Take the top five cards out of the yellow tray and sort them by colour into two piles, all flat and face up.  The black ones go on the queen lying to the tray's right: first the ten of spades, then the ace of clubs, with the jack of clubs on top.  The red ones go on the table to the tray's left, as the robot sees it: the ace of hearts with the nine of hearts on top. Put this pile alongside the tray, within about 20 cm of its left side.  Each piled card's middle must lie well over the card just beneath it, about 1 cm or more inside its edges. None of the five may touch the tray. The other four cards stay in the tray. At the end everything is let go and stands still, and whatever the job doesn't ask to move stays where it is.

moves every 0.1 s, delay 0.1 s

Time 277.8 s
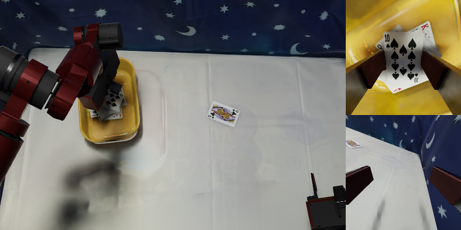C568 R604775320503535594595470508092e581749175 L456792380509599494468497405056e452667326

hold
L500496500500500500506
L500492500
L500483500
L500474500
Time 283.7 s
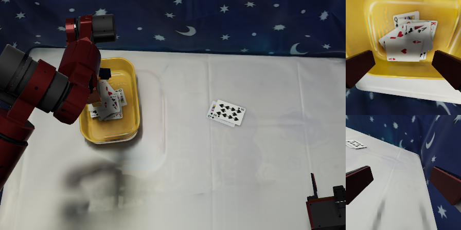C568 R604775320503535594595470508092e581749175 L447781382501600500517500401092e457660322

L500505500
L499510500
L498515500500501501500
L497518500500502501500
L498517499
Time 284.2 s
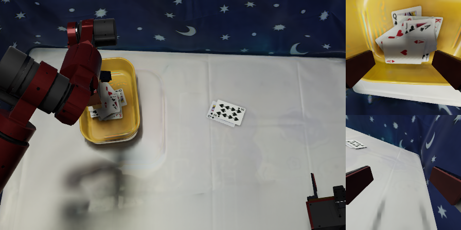C568 R604775320503535594595470508092e581749175 L447786382500600500516500401092e457663322

L499515499
L500510500
L500506500
L500504500
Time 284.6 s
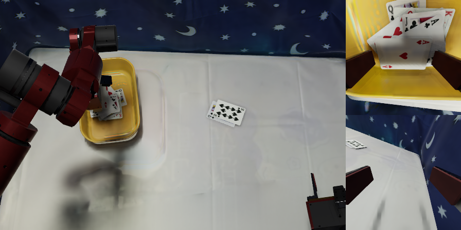C568 R604775320503535594595470508092e581749175 L447791382500600500514500401092e456667323

L500503499
hold
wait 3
L500502500
L500503500
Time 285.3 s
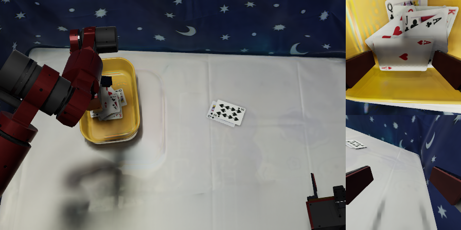C568 R604775320503535594595470508092e581749175 L447792382500600500514500401092e456668323

L500503500
L500503500
L500502500
hold
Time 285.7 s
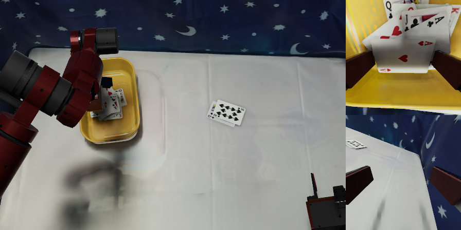C568 R604775320503535594595470508092e581749175 L447793382500600500514500401092e456668324

hold
hold
L500500500500501500489
L500500500500501500489
L500500500500500500495
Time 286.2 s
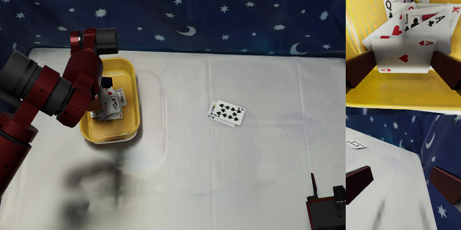C568 R604775320503535594595470508092e581749175 L447793382500600500514500401085e456668324

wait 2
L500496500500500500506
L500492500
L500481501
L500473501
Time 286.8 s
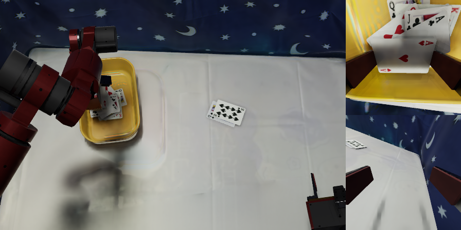C568 R604775320503535594595470508092e581749175 L446789383500600500515500401083e456665323

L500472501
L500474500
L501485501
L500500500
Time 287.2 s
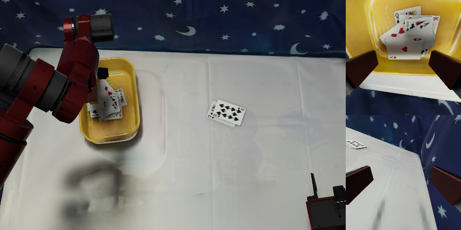C568 R604775320503535594595470508092e581749175 L446779383500600501515501401082e456659322

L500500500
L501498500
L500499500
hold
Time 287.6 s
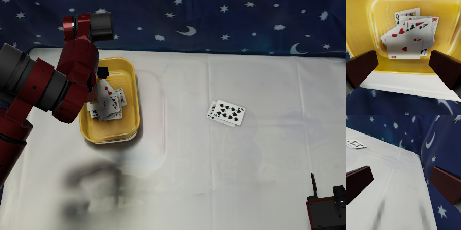C568 R604775320503535594595470508092e581749175 L446780383500600500515500401082e456659322

hold
L500506500500500500514
L499511501500500499510
L498517500
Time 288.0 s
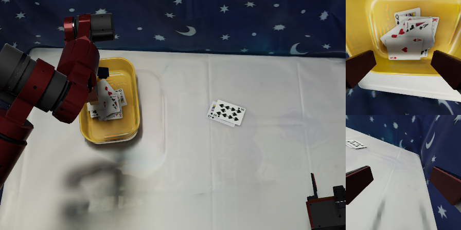C568 R604775320503535594595470508092e581749175 L446781383500600500514500401090e456660322

L498520500499499499500
L499519499
L499517500
L500512500
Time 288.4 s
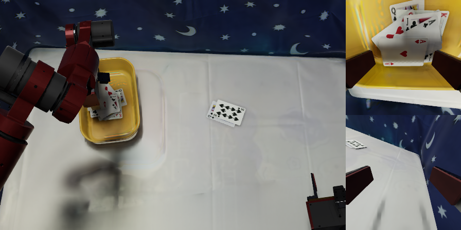C568 R604775320503535594595470508092e581749175 L446790383501600499515499401091e455665324

L500508499
L499505500
L499503500
hold
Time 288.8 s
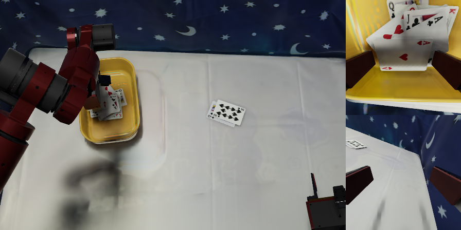C568 R604775320503535594595470508092e581749175 L446792382501600499515499401091e454667324

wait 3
L500502500
L500503500
L501504500
L500504500
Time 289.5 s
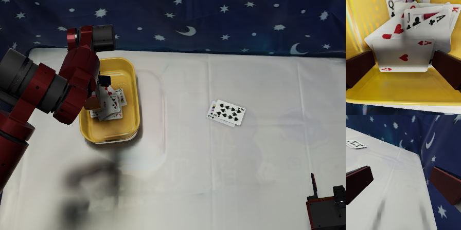C568 R604775320503535594595470508092e581749175 L446793382501600499515499401091e454668325

L500503499
hold
hold
hold
L500500500500500499489
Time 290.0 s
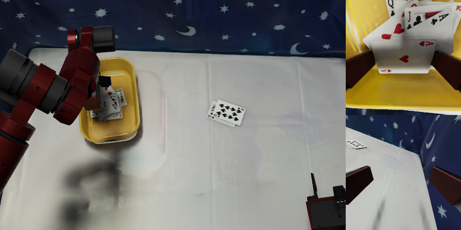C568 R604775320503535594595470508092e581749175 L446794383501600499515499401091e454669325

L500500500500500499489
hold
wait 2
L500496500500500500506
L500491500
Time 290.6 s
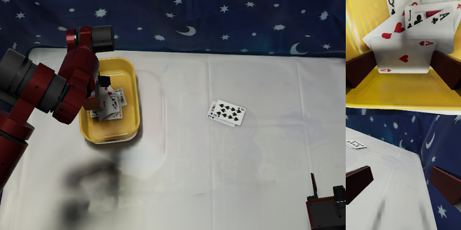C568 R604775320503535594595470508092e581749175 L445793383502600499515499401085e454667325

L500481500
L500472500
L500471501
L500473501
